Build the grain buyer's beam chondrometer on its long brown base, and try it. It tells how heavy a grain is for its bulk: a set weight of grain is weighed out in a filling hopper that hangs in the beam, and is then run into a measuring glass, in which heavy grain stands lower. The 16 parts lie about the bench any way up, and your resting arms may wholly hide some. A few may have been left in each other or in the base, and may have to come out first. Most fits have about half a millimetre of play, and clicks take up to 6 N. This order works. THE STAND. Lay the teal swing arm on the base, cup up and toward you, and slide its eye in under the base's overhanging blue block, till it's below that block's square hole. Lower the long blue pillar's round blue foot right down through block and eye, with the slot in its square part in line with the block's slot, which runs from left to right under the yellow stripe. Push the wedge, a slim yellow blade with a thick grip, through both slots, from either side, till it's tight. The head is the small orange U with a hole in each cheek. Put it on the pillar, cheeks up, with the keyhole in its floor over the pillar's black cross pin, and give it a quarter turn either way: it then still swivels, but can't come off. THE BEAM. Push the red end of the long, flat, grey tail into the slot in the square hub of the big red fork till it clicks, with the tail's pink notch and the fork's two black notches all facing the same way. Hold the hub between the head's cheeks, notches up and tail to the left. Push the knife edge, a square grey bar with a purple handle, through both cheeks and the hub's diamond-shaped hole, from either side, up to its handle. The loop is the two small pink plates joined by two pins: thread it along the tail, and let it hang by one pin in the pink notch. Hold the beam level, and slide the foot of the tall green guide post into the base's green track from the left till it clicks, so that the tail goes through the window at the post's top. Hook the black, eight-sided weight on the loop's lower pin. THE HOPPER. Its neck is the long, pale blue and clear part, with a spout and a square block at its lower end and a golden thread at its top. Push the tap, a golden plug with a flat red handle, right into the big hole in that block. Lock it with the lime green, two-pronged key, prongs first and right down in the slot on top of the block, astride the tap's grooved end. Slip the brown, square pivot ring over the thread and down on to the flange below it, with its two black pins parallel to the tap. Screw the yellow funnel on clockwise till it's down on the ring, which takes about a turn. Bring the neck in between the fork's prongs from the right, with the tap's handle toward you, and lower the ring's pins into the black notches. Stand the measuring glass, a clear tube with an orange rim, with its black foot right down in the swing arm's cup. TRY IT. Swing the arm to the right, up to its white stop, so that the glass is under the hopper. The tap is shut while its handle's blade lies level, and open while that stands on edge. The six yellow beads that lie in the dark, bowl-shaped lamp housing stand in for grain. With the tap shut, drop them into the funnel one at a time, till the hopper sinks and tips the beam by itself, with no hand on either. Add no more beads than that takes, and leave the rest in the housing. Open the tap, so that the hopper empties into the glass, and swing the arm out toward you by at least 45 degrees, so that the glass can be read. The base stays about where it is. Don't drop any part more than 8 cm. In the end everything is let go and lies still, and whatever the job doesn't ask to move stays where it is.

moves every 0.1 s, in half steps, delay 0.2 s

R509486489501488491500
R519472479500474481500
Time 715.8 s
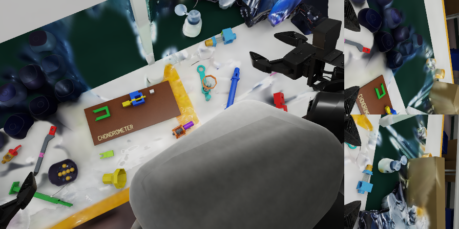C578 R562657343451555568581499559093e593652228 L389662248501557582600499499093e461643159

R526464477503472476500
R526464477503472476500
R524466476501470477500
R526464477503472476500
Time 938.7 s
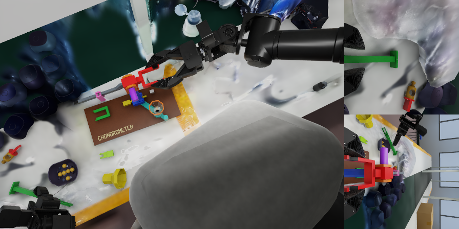C578 R477664316410527466465500594053e603606306 L375708222431569520527500596032e452623140

L489512504
L491510505
L493510504
L493508504
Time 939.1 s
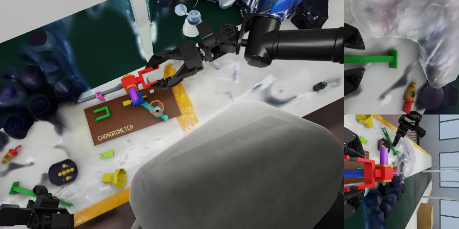C578 R477664316410527466465500594053e603606306 L373710222431569520527500596032e451624141

L492508502
L494506502
L494504502
L495506504
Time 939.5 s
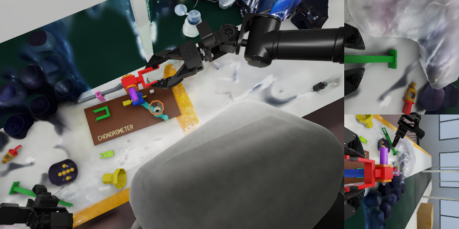C578 R477664316410527466465500594053e603606306 L372712223431569520527500596032e450625142

L495506504
L495506504
L493506504
L493506504
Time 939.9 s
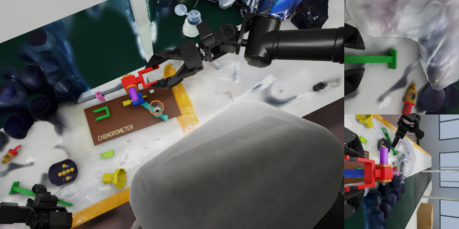C578 R477664316410527466465500594053e603606306 L371713223431569520527499596032e450626143

L495506504
L494508502
L494508502
L494506502
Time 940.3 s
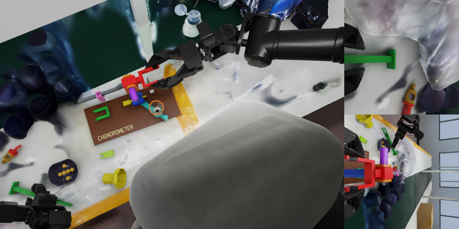C578 R477664316410527466465500594053e603606306 L370714223431569520527500596032e449627144

L497504503
hold
hold
hold
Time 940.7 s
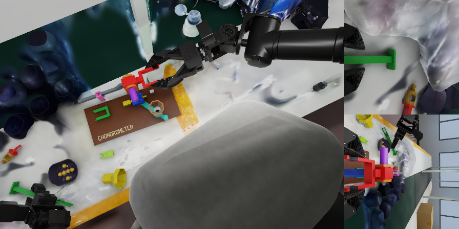C578 R477664316410527466465500594053e603606306 L369715223431569520527500596032e449628144

L499500503500500500467
L501500502500500500467
L500500500500500500477
L499500498500498500486
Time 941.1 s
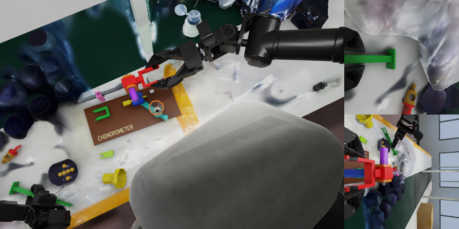C578 R477664316410527466465500594053e603606306 L369715224431569520527499596018e449628144

L500500500500498500486
L500500500500500500486
hold
hold
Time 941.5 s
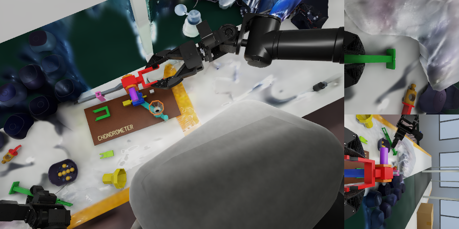C578 R477664316410527466465500594053e603606306 L369715224431569520527499596014e448628144

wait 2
L500488500
L500476500
L498468501
L496466501
L498476501
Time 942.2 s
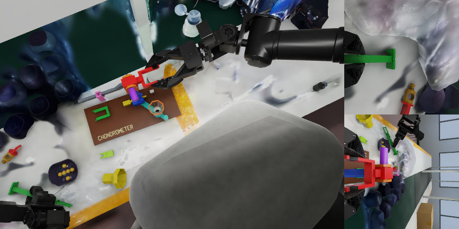C578 R477664316410527466465500594053e603606306 L369712224431570520527499596014e448626143

L496476501
L498474501
L497466503
L499466503
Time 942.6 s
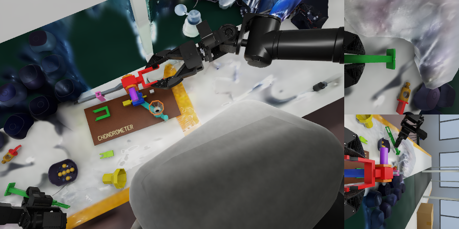C578 R477664316410527466465500594053e603606306 L369708223431570520527499596014e448624142

L498476501
L496488501
L498496501
hold
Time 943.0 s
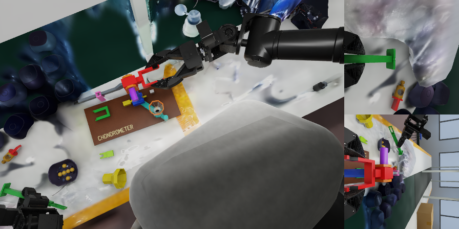C578 R477664316410527466465500594053e603606306 L369703223431569520527499596014e448622140

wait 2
L496496501e496500501
L491490505497504505490e494498500
L483480512497508509490e489494499
L474470517499514515490e487490498
L468460525498520520490e484486497
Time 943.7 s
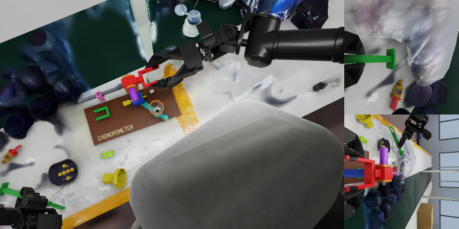C578 R477664316410527466465500594053e603606306 L368701224430568520528501596014e447621140

L465452530497522522490e478482497
L465444541496526527490e474480498
L467436548495532529490e472478496
L474432557493538530490e468474498
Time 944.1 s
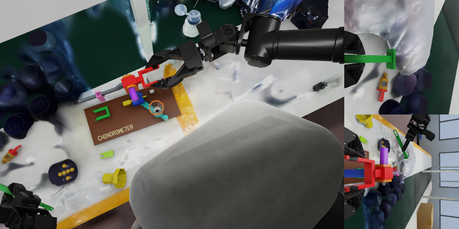C578 R477664316410527466465500594053e603606306 L362694229425559528539507592014e444619140

L479428566492540534490e464470499
L492428574490544535490e463470501
L507430580488550535490e461468502
L519432586484554536490e459466505
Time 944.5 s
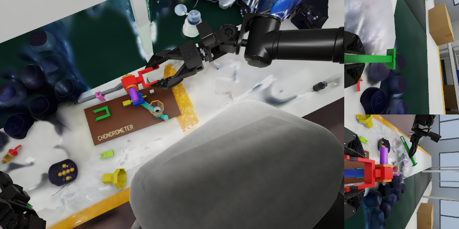C578 R477664316410527466465500594053e603606306 L356678242423541549561525575014e436613140

L535442590482556537490e457466510
L552450590481558538490e454466513
L567464586476560537490e454464515
L578476580474562538490e454464519
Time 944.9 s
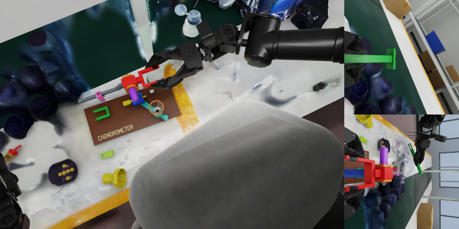C578 R477664316410527466465500594053e603606306 L361665261438529573575551542014e428606141

L588488573472562538490e454466521
L595504562470564539490e454468525
L597516549469564539490e455468529
L595530535467560542490e456470533
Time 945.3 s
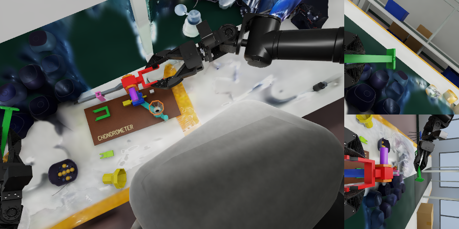C578 R477664316410527466465500594053e603606306 L379661277468532589565576496014e418600145

L589538522468558544490e457472535
L584544513467558542490e458474539
L572548502466554544490e460478540
L560548496469552548490e463480541
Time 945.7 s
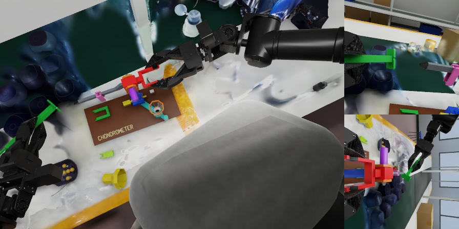C578 R477664316410527466465500594053e603606306 L398668283496548587527585454014e409594152

L548548493471550547490e463484543
L533546492473546546490e467486546
L523540495477542547490e468488546
L516534497479540547490e472492545
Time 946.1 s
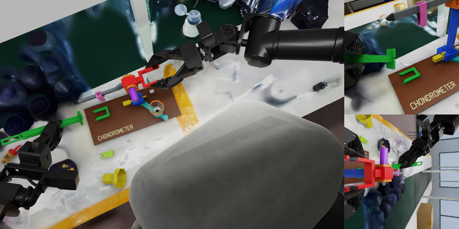C578 R477664316410527466465500594053e603606306 L408677282505566575483575436014e403590159

L509526501483536545490e476494543
L501516508489534545490e478496543
L497512511491530543490e480498542
L497506516492526540490e484500541
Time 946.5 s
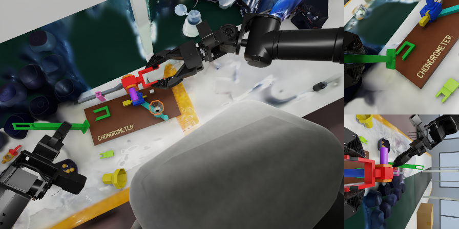C578 R477664316410527466465500594053e603606306 L411684282498578562437547438014e396588169

L498498521498524539490e485502538
L499494523501522535490e488502535
L499492523500520532490e489504531
L499490523500516527490e492504528
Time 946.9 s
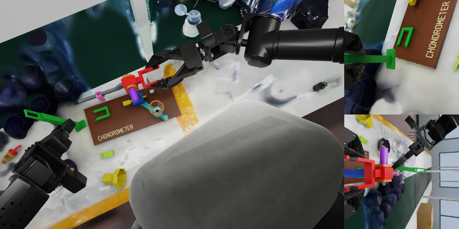C578 R477664316410527466465500594053e603606306 L410685285486578561416523451014e393588177

L500488525503512524490e493504525
L500488521504510520490e494504521
L503490516502508514490e496502514
L502492512501506510490e497502511
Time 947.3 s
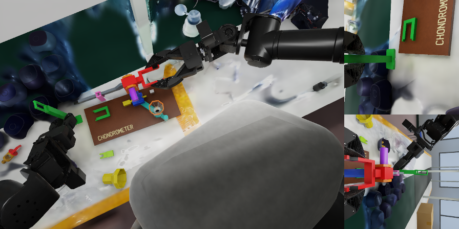C578 R477664316410527466465500594053e603606306 L409683290477574564408506461014e391589183

L501494508502504508490e498502507
L499496504e501500502
hold
hold
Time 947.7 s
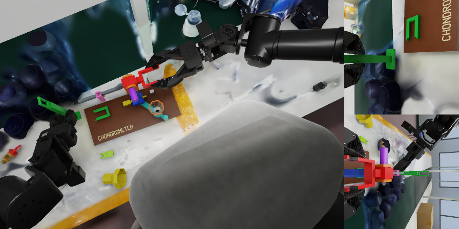C578 R477664316410527466465500594053e603606306 L410681292475571566406500465014e391589185

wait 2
L505520503e497506518
L517556507e493520551
L522570503e494526559
L515544495e497516530
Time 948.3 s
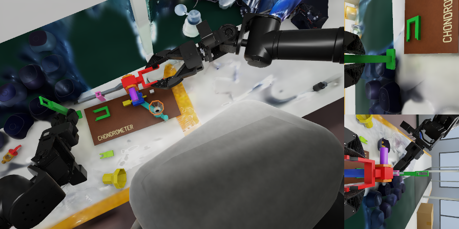C578 R477664316410527466465500594053e603606306 L411683293475570567407500464014e391590187

L503514497
L496500501
L496500501
hold
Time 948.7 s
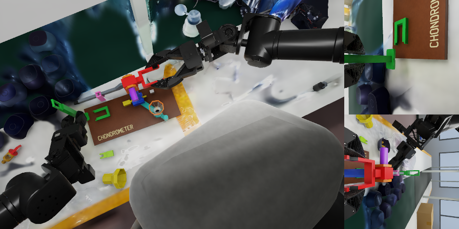C578 R477664316410527466465500594053e603606306 L413691293475571566406500465014e390593194

hold
L501512504e499504511
L510534505e500516532
L515544501e501520537
L511530496e500512521
L503510497
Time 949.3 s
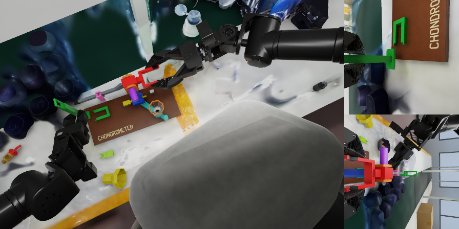C578 R477664316410527466465500594053e603606306 L414694295475570566407500464014e390595197

hold
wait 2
L500504500
L500508500
L502508499
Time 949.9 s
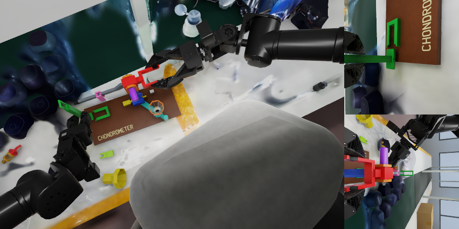C578 R477664316410527466465500594053e603606306 L415697294475571566406500465014e390596199

L504508499
L504508499502500499490
L504508499
L506508498
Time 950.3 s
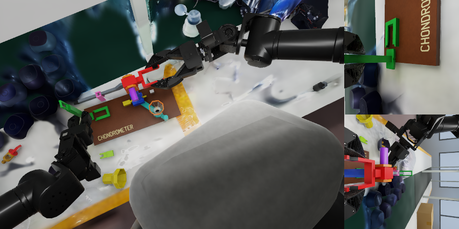C578 R477664316410527466465500594053e603606306 L415698295475570566407500464014e390597200

L509502501
L509502501
L509502501
L508502499
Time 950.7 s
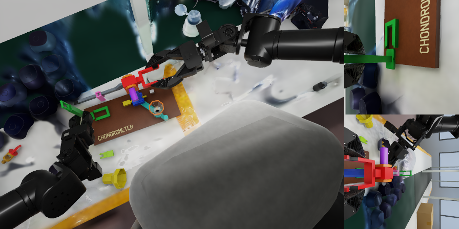C578 R477664316410527466465500594053e603606306 L416698295474570567407500464014e390598201

L506504498
L506504498
L506502498
L506502498
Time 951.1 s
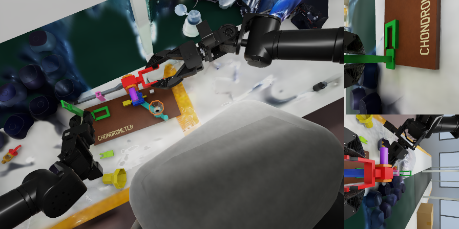C578 R477664316410527466465500594053e603606306 L416698295474570567407500464014e390598202

L506502498
L506502498
L506502498
L506502498
L506502498
L506502498
L506502498
L504502499
L501502497
L499504496
L498504494
L498504494
L498504494
L496504495
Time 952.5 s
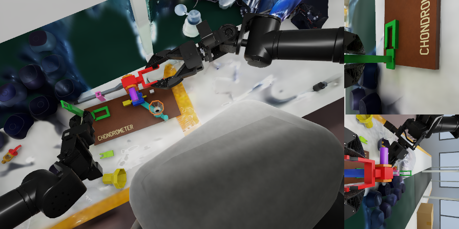C578 R477664316410527466465500594053e603606306 L416698295475570567407500464014e390598201

L496504495
L496504495
L496502495
L497502497
L497502497
L499502496
L499502496
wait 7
L499504498
L499504496
L499504496
L499504496
L499504496
L499504496
L499504496
L499504496
L499504496
L499504496
L499504496
L499504496
L499504496
L499504496
L499504496
L499506496
L499506496
L499506496
L499506496
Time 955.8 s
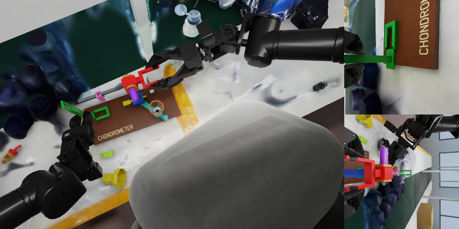C578 R477664316410527466465500594053e603606306 L416698295475570567406501465014e390598201

L499506496
L499506496
L499506496
L499506496
L499506496
L499506496
L499506496
L499506496
L499506496
L499506496
L499506496
L498508494
L500508494
L500508494
L500508494
L498508494
L498508494
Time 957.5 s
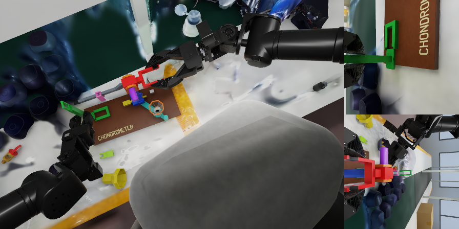C578 R477664316410527466465500594053e603606306 L416698295475569567407501464014e390598201

L500508494
L500508494
L498508494
L498508494
L500508494
L500508494
L498508494
L498508494
L500508494
L500508494
L500510494
L500510494
L499510492
L499510492
L499510492
L499510492
L499510492
L499510492
L499510492
L499510492
L499510492
L499510492
L499510492
L499510492
L501510491
L501510489
L501510489
L501510489
L501510491
L501510491
L501510489
L501510489
L501510491
L501510491
L501510489
L501510489
L501510491
L501510491
L501510489
L501512489
L503512489
L503512489
L501512489
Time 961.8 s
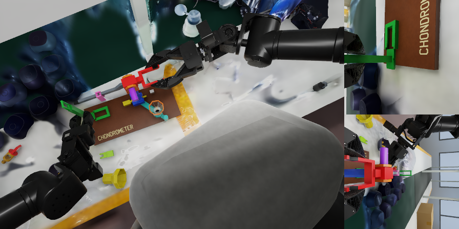C578 R477664316410527466465500594053e603606306 L416698295475569568407501465014e390598201

L501512489
L501512489
L501512489
L503512489
L501512489
L501512489
L501512489
L501512489
L501512489
L501512489
L501512489
L502512487
L502514487
L502514487
L502514487
L502514487
L502514487
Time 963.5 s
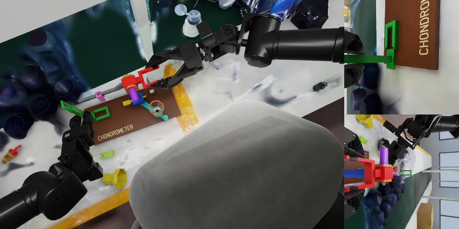C578 R477664316410527466465500594053e603606306 L416698295475569568407501464014e390598201

L502514487
L502514487
L502514487
L502514487
L502514487
L502514487
L502514487
L502514487
L502514487
L502514487
L504514486
L504514486
L502514487
L502514487
L502514487
L502514487
L502514487
L502514487
L502514487
L502514487
L502514487
L502514487
L502514487
L502514487
L503516484
L503516484
L503516484
L503516484
L503516484
L503516484
L503516484
L503516484
L503516484
L503516484
L503516484
L503516484
L503516484
L503516484
L503516484
L503518484
L503518482
L503518482
L503518482
L503518482
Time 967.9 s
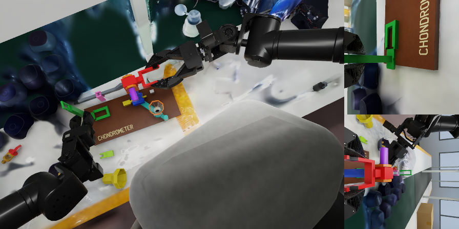C578 R477664316410527466465500594053e603606306 L416698295475568569407501464014e390598201

L503518482
L503518482
L503518482
L503518482494500500490
L503518482
L503518482
L503518482
L503518482
L503518482
L503518482
L505518482
L505520482
L505520482
L505520482
L505520482495502497490
L505520482495502497490
L504520480494500500490
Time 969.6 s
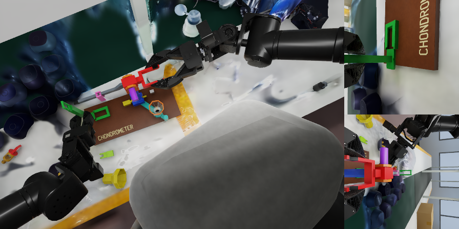C578 R477664316410527466465500594053e603606306 L416698295474568569407501464014e390599201

L504520480494500500490
L504520480493500498490
L504520480493500498490
L505520482493500498490
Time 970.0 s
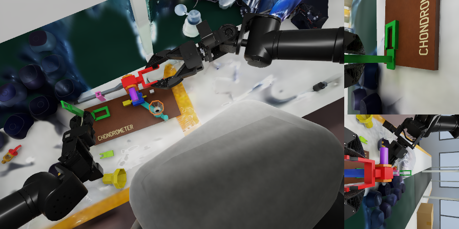C578 R477664316410527466465500594053e603606306 L416698295475568569407501465014e390599201

L505520482494500500490
L504520480494500500490
L504520480493500498490
L504518480493500498490
L506520479493500498490
L505520477494500500490
L506520479494500500490
L504520480493500498490
L504520480493500498490
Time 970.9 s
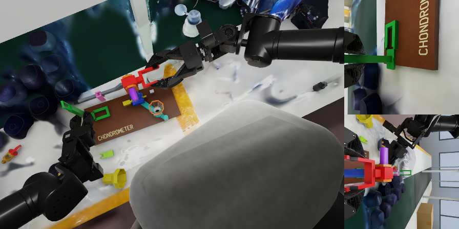C578 R477664316410527466465500594053e603606306 L416698295475568569407501464014e390599201

L504520480493500498490
L504520480493500498490
L506520479493500498490
L506520479493500498490
L504520480493500498490
L504520480493500498490
L506520479493500498490
L504520480493500498490
L504520480493500498490
L506520479494500500490
L508520480494500500490
L511520482493500498490
L511520482493502498490
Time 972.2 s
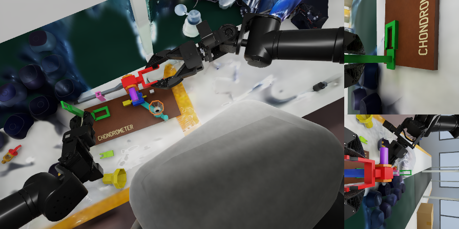C578 R477664316410527466465500594053e603606306 L416698295475568569407501464014e390599201

L511520482493502498490
L511520482493500498490
L511520482493502498490
L511520482493502498490
L511520482493502498490
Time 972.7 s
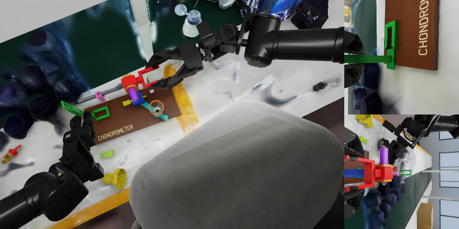C578 R477664316410527466465500594053e603606306 L416698295474568569407501464014e390599201

L511520482493502498490
L511520482493502498490
L511520482493502498490
L511520482493502498490
L511520482493502498490
L511520482493502498490
L511520482493502498490
L511520482493502498490
L508520480493502498490
L504520480493502498490
L502520479493502498490
L502520479493500498490
L503520478493500498490
L503520478493500498490
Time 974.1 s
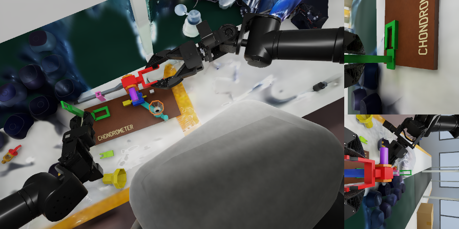C578 R477664316410527466465500594053e603606306 L416698295475568569406501465014e390598201

L503520478493500498490
L503522478494500500490
L503522478494500500490
L503520478493500498490
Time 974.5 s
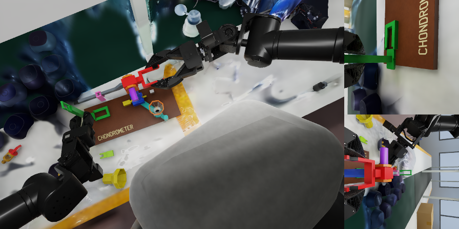C578 R477664316410527466465500594053e603606306 L416698294475568569406501465014e390598201

L502520479493500498490
L504522480493500498490
L504522480492500501490
L502520480492500501490
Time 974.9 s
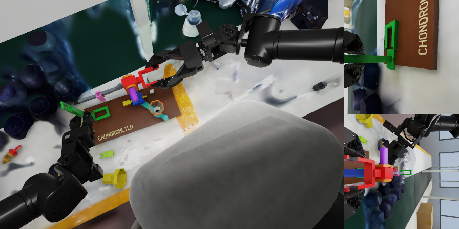C578 R477664316410527466465500594053e603606306 L416698294475568569406502465014e390598200

L502520480493500498490
L502520479493498498490
L502520479493498498490
L502520479494500500490
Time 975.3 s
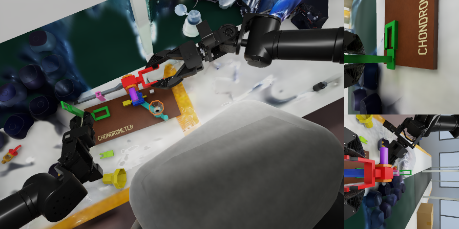C578 R477664316410527466465500594053e603606306 L416698294475568569406501465014e390598201

L504522480494500500490
L504524480494500500490
L502524479493500498490
L502522479491500499490
L503522478491500499490
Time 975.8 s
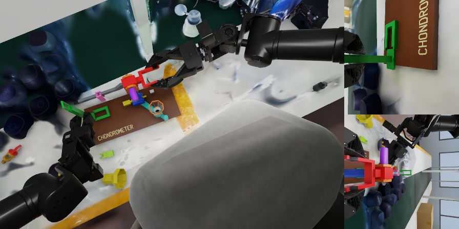C578 R477664316410527466465500594053e603606306 L416698295475568569406501465014e390599201

L503522478494500500490
L503522478494500500490
L503522478491500499490
L502522479491500499490
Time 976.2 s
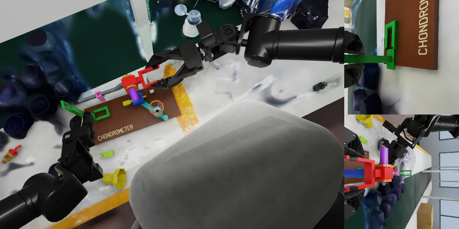C578 R477664316410527466465500594053e603606306 L416698295475568569406502465014e390598201

L503522478493498498490
L503522478494498500490
L503522478492500501490
L503522478491500499490
